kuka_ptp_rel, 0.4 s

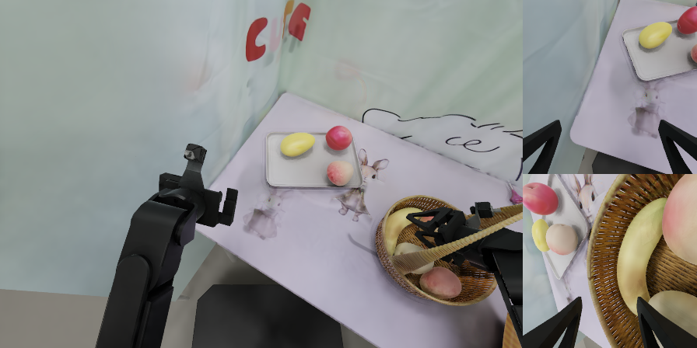R joints 22 25 -15 -106 -77 -26 55, 384 -341 111, 54 38 -75, -53 -54 -65, 55. L joints -14 -4 -10 125 2 -4 -65, 433 133 210, 69 -18 -71, -25 -97 0, 99. Torso joints 13. Base. Camera 218 24 648, 50 0 -87, 0 -100 0

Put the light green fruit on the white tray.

R: PTP_REL {A1 -2.53, A2 0.94, A3 2.21, A4 3.08, A5 1.02, A6 -0.88, A7 0.42}
R: GRIP(54.5)
